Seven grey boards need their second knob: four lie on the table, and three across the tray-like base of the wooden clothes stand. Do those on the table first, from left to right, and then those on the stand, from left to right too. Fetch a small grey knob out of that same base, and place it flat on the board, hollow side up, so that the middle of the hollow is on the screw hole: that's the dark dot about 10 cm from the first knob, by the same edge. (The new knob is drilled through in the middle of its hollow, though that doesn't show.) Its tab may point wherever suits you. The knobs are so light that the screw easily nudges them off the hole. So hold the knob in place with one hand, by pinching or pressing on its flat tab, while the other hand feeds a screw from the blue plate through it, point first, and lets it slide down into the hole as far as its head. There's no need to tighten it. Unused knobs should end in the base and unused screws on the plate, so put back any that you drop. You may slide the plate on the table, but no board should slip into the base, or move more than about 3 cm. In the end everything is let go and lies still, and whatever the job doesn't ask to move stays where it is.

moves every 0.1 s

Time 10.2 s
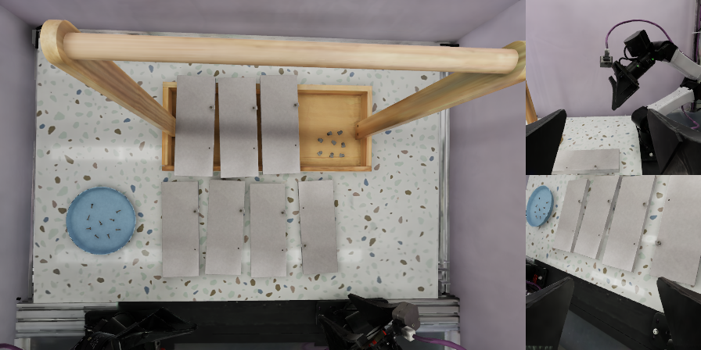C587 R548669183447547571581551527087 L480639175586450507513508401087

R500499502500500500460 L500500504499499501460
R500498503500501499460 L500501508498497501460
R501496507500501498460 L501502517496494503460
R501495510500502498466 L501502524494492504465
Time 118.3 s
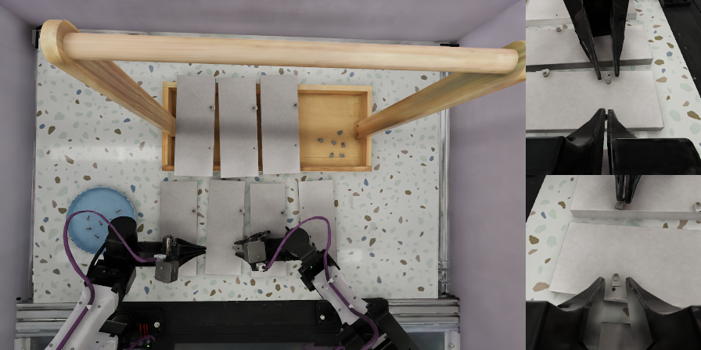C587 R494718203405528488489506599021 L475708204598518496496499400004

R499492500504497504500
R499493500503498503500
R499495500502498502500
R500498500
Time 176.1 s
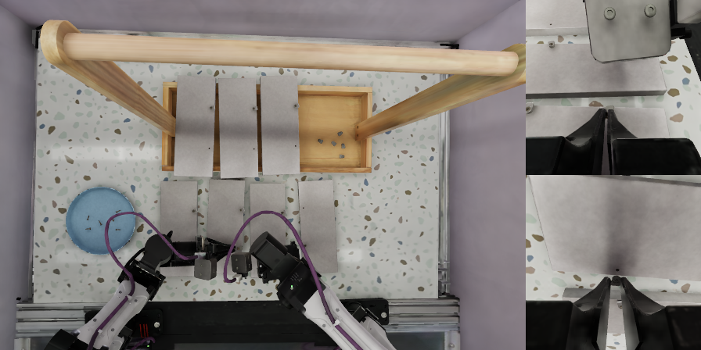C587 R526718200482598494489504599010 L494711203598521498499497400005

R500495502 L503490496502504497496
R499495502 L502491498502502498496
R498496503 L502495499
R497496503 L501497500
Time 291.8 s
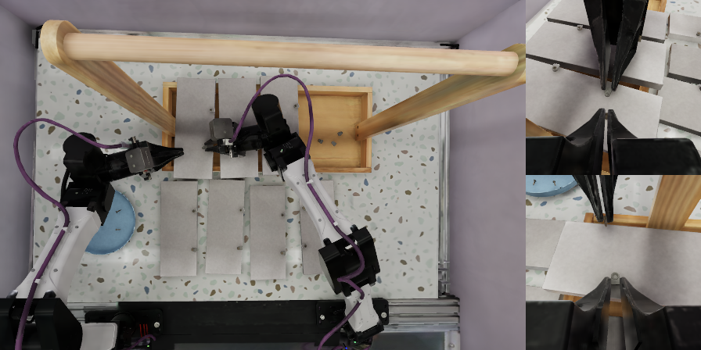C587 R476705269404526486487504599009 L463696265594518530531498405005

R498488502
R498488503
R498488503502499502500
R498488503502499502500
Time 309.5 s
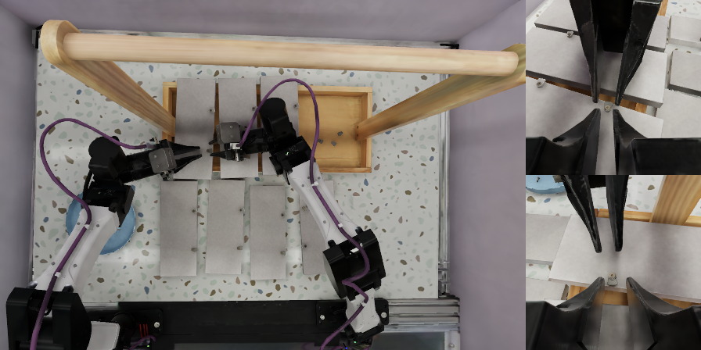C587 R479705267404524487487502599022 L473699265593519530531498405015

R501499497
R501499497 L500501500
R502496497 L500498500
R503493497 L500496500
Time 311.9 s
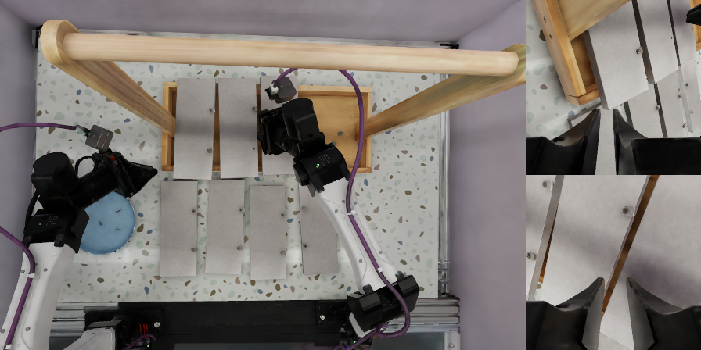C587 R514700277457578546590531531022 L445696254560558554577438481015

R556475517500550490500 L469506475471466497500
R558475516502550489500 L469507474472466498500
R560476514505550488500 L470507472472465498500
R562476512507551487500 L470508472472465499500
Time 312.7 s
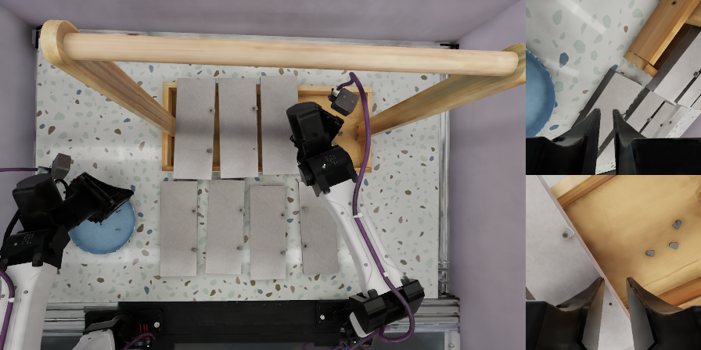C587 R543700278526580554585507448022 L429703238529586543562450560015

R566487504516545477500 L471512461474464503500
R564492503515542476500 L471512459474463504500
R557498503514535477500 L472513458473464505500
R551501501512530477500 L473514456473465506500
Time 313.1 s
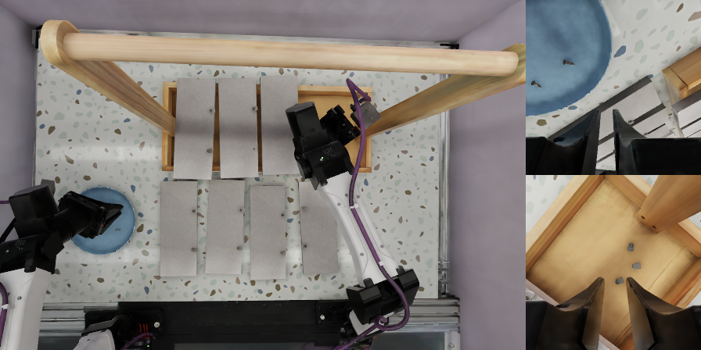C587 R557701278558567547562501422022 L421707228514595526539470587015

R541505501510523481500 L476516458475468507500
R533510502509518483500 L478519459476470507500
R524517505507511487500 L482521464479475506500
R518523506505507489500 L484523469482479506500
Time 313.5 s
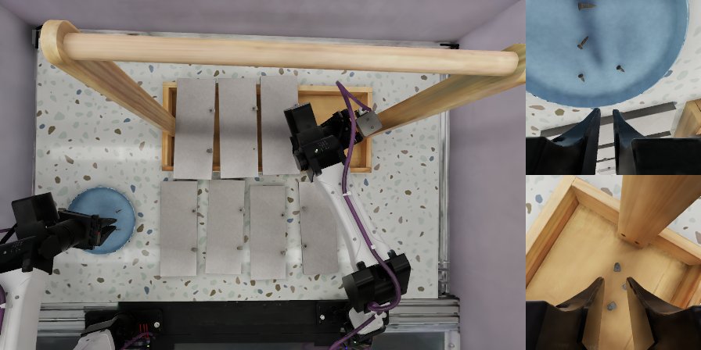C587 R563706278571558541550500414022 L416712218505599509516490598015

R514530506503505491500 L487524477485484505500
R512533508502504493500 L490523482489488504500
R511529507502503493500 L492519489493492504500
R511522506502503494500 L493515494496494503500
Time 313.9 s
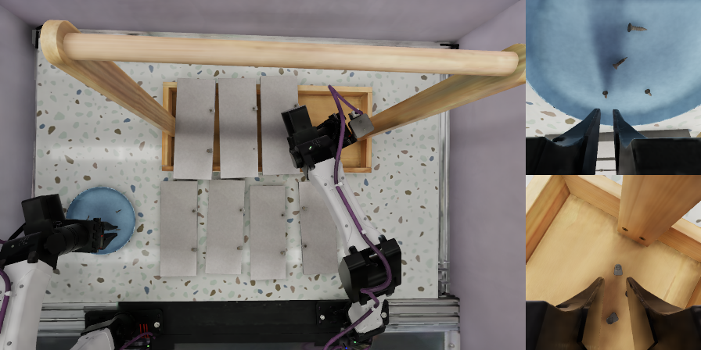C587 R564717278572557540549499413022 L415718213503600498507502600015

R511512505503502494500 L494511498498496503500
R510506505503502494500 L494508500499497503500
R511502503502502494500 L495506499499498503500
R511499503501502493500 L495503498499498503500
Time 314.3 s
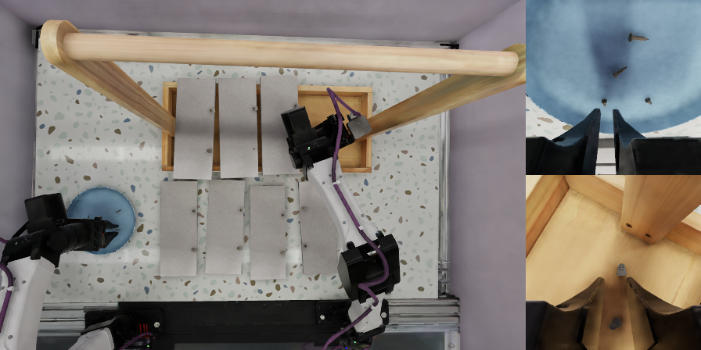C587 R563719279572556541549501413022 L415720214503600498506502600015

R511498502501502493500 L495503497499498502500
R511498501500502493500 L496502497499498502500
R511499501500502493500 L496502496499498502500
R510499501500502494500 L497501497
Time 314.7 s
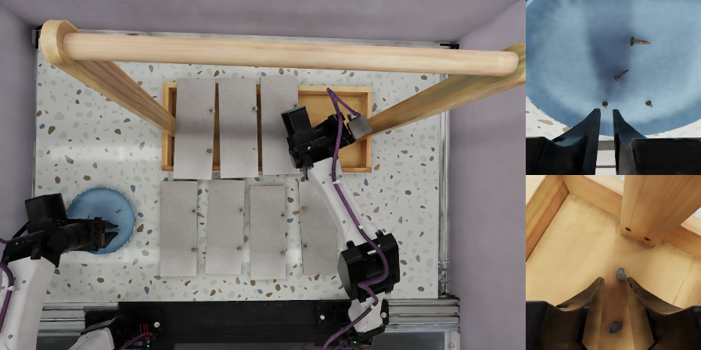C587 R565720280574554540548500412022 L414721213502600498505502600015

R508499501500501495500 L497500498
R504497501 L498499500
R501496502
R499497501
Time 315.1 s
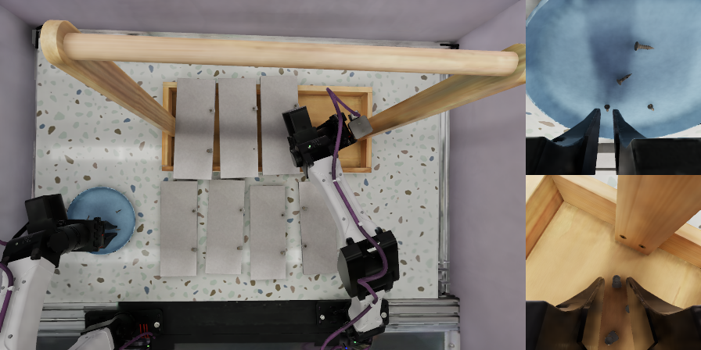C587 R567720279576551540547498412022 L414721213501600497504503600015

R498498501
R498498501
R498498501
R498498501
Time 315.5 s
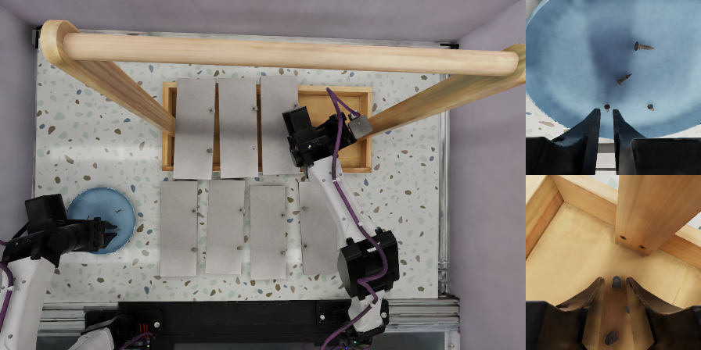C587 R567720280576551540547498412022 L414721213501600497504503600015

R498499501
R498499501
R498499501
R498499501
R498499501
R498499500
L500500501
R498500499 L499500500
R498502498 L499502500500499500500
R497503496 L498503500
R498505496 L498504499
R499506495 L498506499
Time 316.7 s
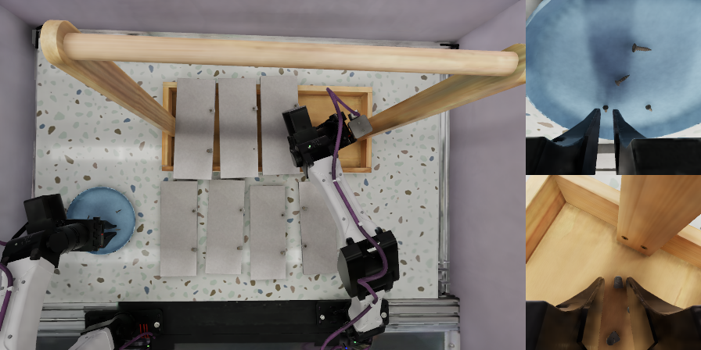C587 R567719280576551540547499412023 L413721214500600498503502600015

R500508495 L499507498
R500510494 L500508498
R500509494 L500509497
R500510494 L500509497
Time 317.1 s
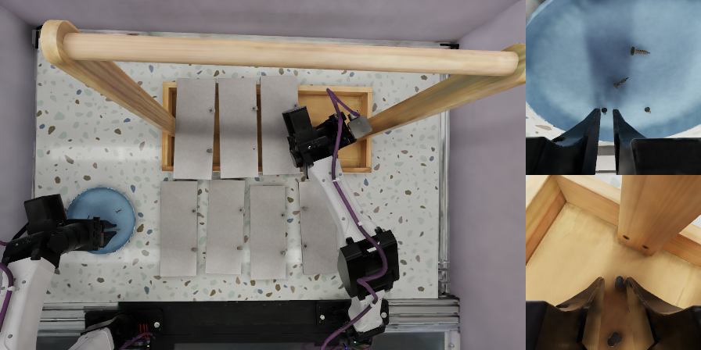C587 R567720280576551541547500412023 L413722214500600499503501600015

R501509494 L500508497
R501509494 L500507497
R501509493 L500506497
R500509493 L501506496
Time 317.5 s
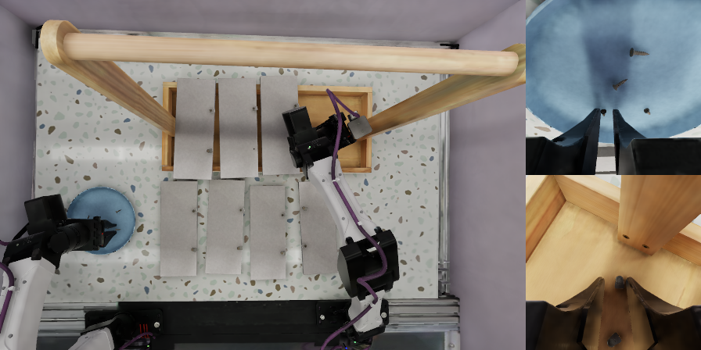C587 R567721280576551540547499412023 L413722214500600499503501600015

R500507494 L501506496
R500504497 L501506496
R499503498 L500505497
R499502499 L500503498
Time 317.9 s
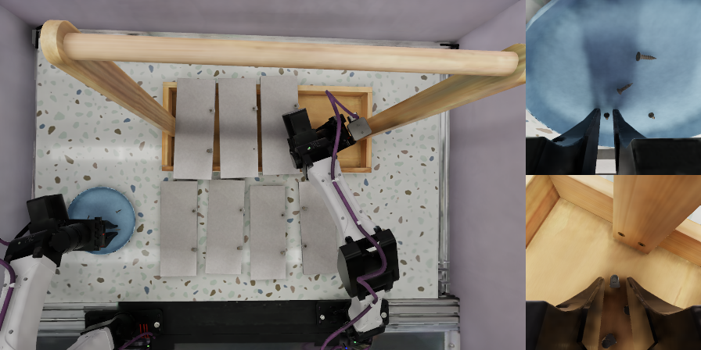C587 R567722279576551540547498412023 L413724213501600497503503600015

R499502499
R499502499
R499502499
R499502499
R499502499
R499502499
R499502499
R499502499
R500502499 L500500500
R501501499
R501501499499500501485 L500500500500500500485
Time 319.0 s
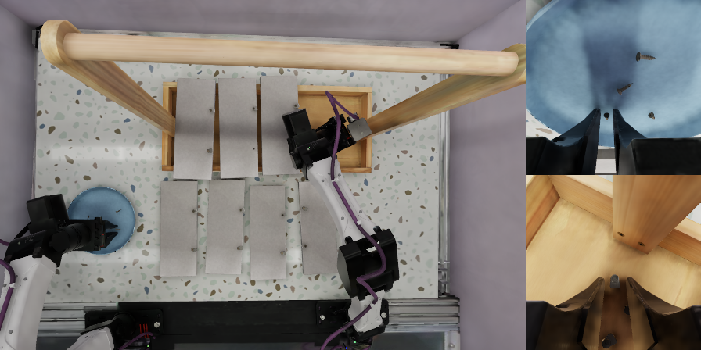C587 R567722279576550540547499412021 L413724213501600498503502600011

R501501499499500501485 L500500500500500500485
R501501499498500501489 L500500498499500500492
R502501499 L500500497
R502501499 L500500497
L500500497
L500500497
L500500497
L500500498
L500500498
L500499498
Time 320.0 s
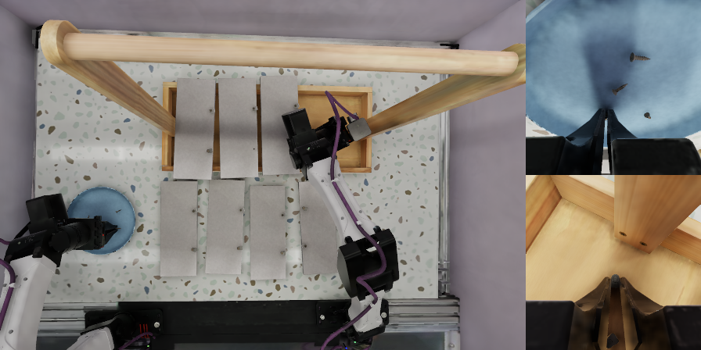C587 R567722279576551540547500412009 L413724214501600499503501600005

L500500498
L500500498
L500500498
L500500498
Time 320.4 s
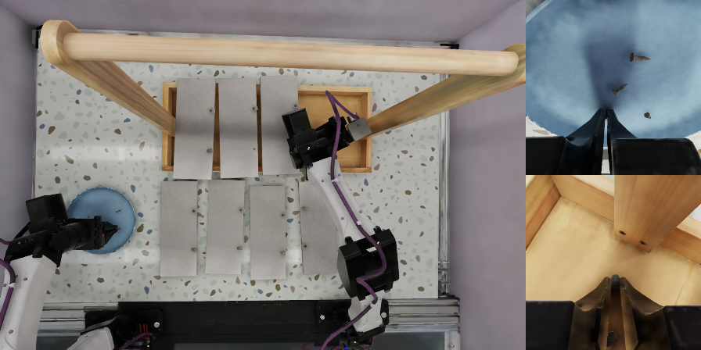C587 R567722279576551540547499412009 L413724214501600499503501600005

L500499498
L500499498
L500500498
hold
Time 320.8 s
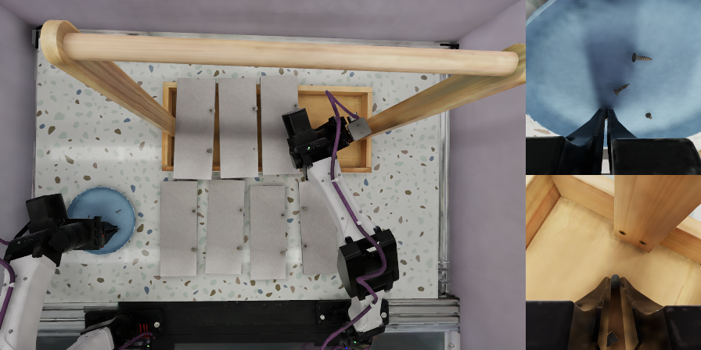C587 R567722279576551540547499412009 L413724214501600498503502600005

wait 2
R500500500 L500499499
R500499500
R499496500 L500497500
R498493500 L500496501
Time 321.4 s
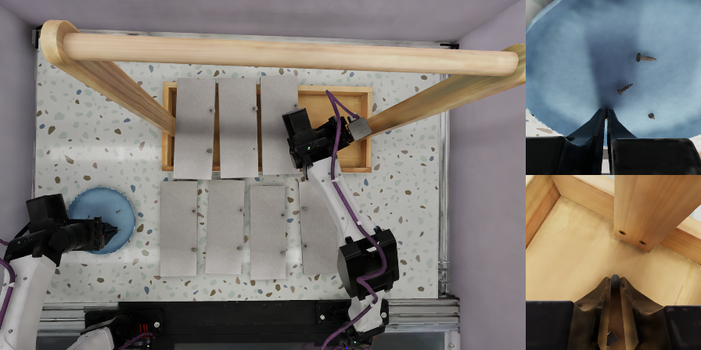C587 R567722279576552540547499412009 L413724213501600496503503600005

R496483499 L500490501
R495474498 L500485504
R494459498 L500475507505500500496
R493444500506501498500 L500465513509501500496
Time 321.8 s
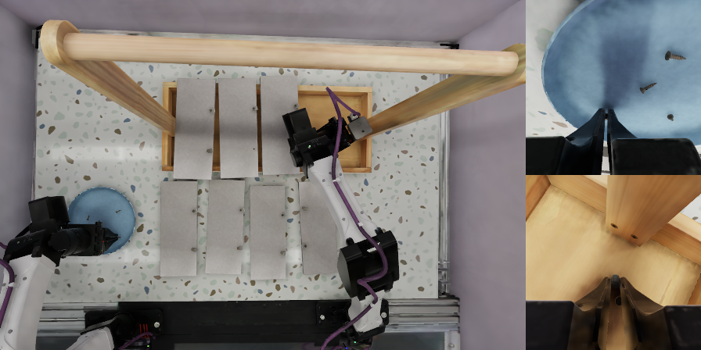C587 R566721276575556536548492413009 L413722208501599489503511599005

R493431504509501498500 L502455518514503501496
R491423504511501498500 L504448520518505501496
R492425503511500499500 L508446521521510500496
R493432501510500499500 L512446521523513499496
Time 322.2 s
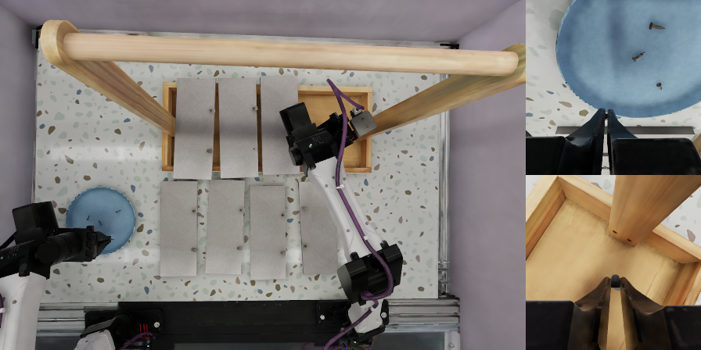C587 R563707276574557536549492413009 L413711209499600497505503600005

R494446499506497501500 L517450525527519497496
R493456500503494504500 L522452529530523496496
R489464499499488507500 L526456535534527496496
R484465500497483510500 L529458540536530496496
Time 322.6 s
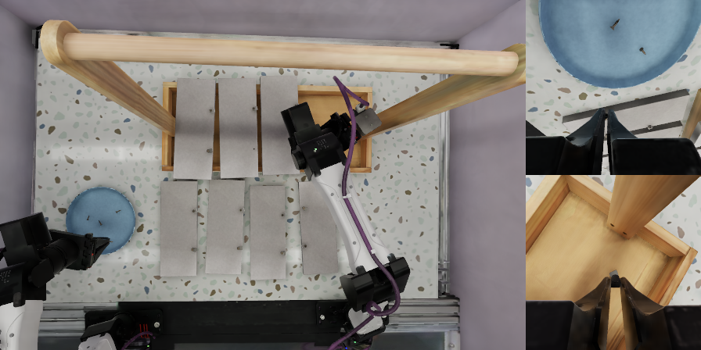C587 R560701273567564537556489418009 L417702211501599513523487597005

R478466500494476512500 L531460545537533496496
R475470499492471513500 L532462548538534496496
R473476500491467513500 L533464550538536496496
R473480501491465513500 L534464551539537497496
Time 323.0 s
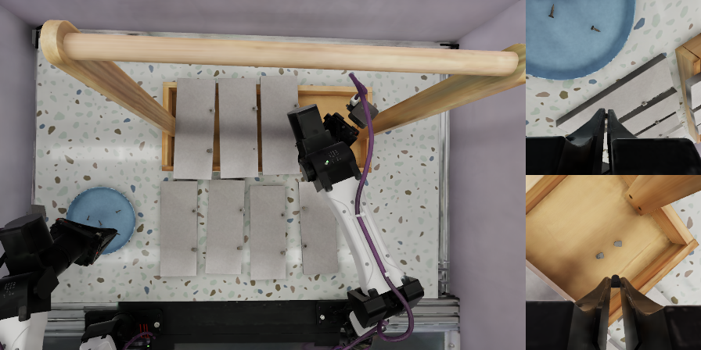C587 R553696270545579541577488438009 L423697218510594532547467582005

R473482503494463513500 L536463550540537497496
R473482504496461513500 L538462550540538498496
R473480505499460512500 L540463549540538498496
R471478508502459512500 L542464548540539498496
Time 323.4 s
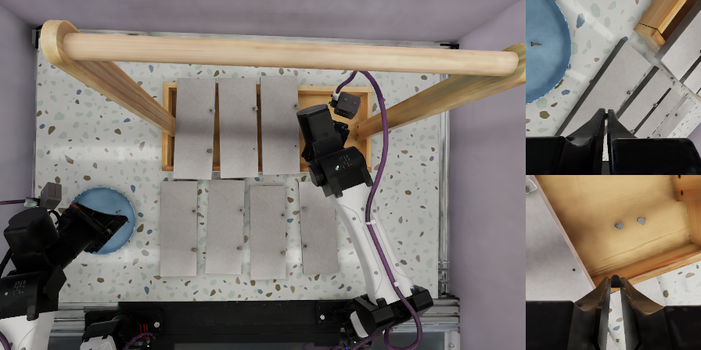C587 R545696267517590539596494471009 L431693226524585547567451555005

R471478509505458512500 L543465548540539499496
R471480509507457512500 L544465547541539499496
R472480510509457512500 L546464546542539499496
R471479512512457513500 L547463545543538498496
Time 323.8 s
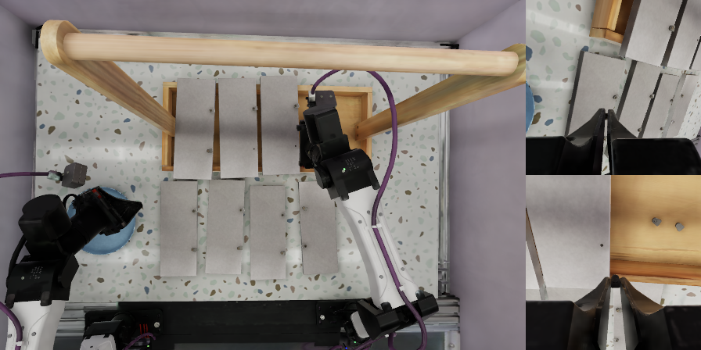C587 R538696265489593535599507511009 L440692235539574554579443521005

R471478513515458513500 L549463543543538498496
R470479513516458514500 L550462542544538499496
R470479513519458514500 L552462540545538499496
R470478514521458515500 L553460540546538498496
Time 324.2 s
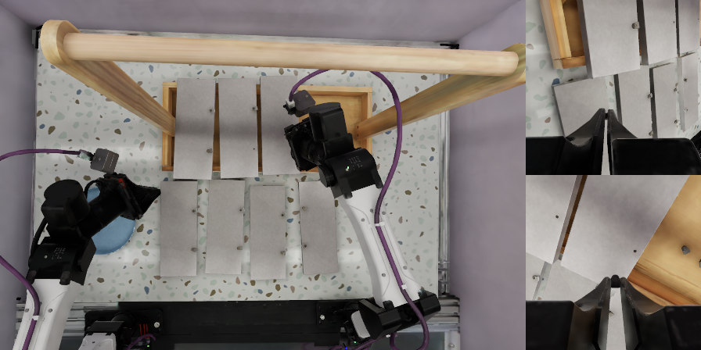C587 R530696265463589528585520549009 L451693243555563555581443484005

R470481513523459516500 L555458539547538497496
R470481513524459517500 L557455539548538497496
R470482513525460518500 L559452539550538496496
R470482513527461519500 L561451538551538495496
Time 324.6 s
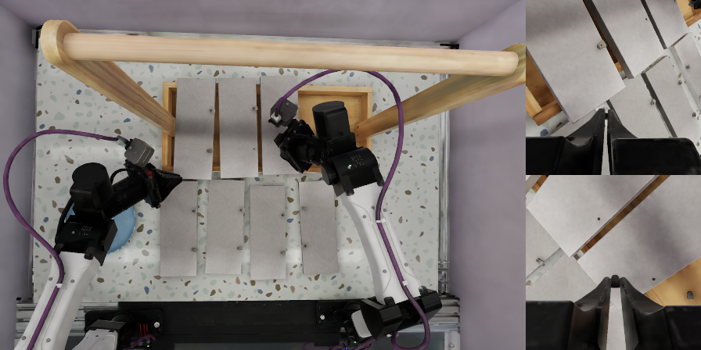C587 R523695265440578519556524579009 L463696251570551549571451449005

R470487512527463520500 L562454536551537494496
R472493511526464520500 L563457533550536493496
R475497511523469518500 L561461530548534492496
R477501512521473517500 L559462528546532492496
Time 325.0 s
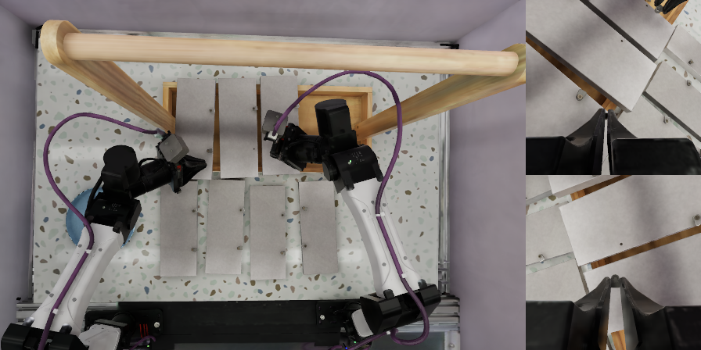C587 R516694265423563508524517596009 L478699259583539540553467422005

R482505511518479514500 L553464524542528492496
R485506512516484512500 L549466521538525492496
R489507512514490509500 L542468516533521491496
R492510512511494507500 L536469514530518491496
